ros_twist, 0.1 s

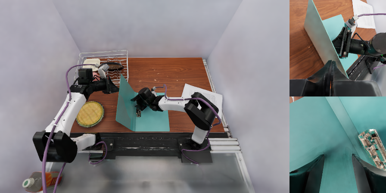R 275 78 67, 50 48 -72, -50 -52 -70, 51. L 287 167 223, 48 -73 -48, -40 -67 62, 0. Camera -110 11 854, 48 0 -88, 0 -100 0

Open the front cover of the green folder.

right_twist: {linear: {x: 0.000, y: 0.000, z: 0.000}, angular: {x: 0.00, y: 0.00, z: 0.00}}
right_gripper: {position: 0.050}
left_twist: {linear: {x: -0.020, y: 0.042, z: -0.046}, angular: {x: 0.10, y: -0.18, z: -0.64}}
left_gripper: {position: 0.000}
